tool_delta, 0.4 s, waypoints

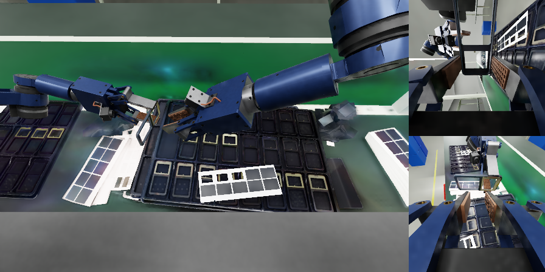R -69 327 248, -74 62 24, 28 -4 96, 25. L -126 353 297, 96 7 -27, -7 100 2, 48. Base. Head 0 57. Camera 570, -1 84 55, 100 1 0

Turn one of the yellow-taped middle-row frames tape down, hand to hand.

R456498495506456492501 L485537500451491499494 B500500500 E500500
